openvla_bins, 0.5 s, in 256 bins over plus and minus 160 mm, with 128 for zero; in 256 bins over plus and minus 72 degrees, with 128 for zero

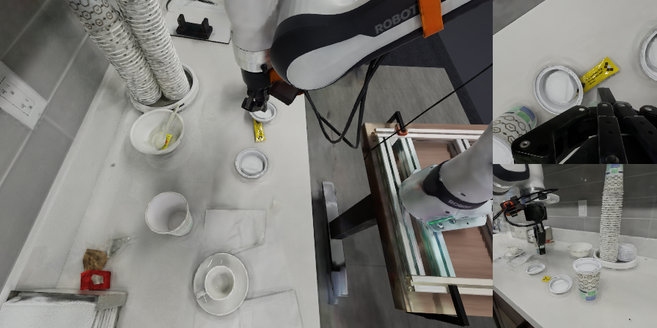R 41 -144 575, 11 34 94, -53 82 -23, 0. Camera 584, -1 -45 -89

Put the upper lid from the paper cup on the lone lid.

147 102 151 123 136 165 93
